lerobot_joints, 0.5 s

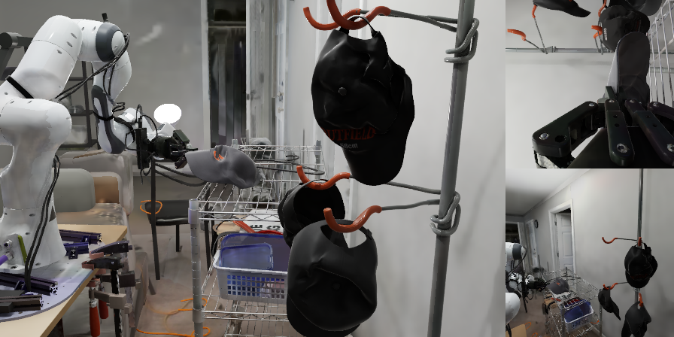R joints 72 41 9 -106 -69 67 62, 337 395 112, 75 -66 6, 4 -4 -100, 7. Camera 575 -1095 417, -3 97 -23, 100 4 0
{"j1.pos": 71.7, "j2.pos": 40.7, "j3.pos": 8.7, "j4.pos": -105.7, "j5.pos": -68.8, "j6.pos": 67.5, "j7.pos": 61.5, "grip.pos": 8}

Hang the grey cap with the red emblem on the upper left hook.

{"j1.pos": 70.8, "j2.pos": 32.6, "j3.pos": 4.5, "j4.pos": -112.4, "j5.pos": -68.9, "j6.pos": 57.4, "j7.pos": 64.5, "grip.pos": 0}
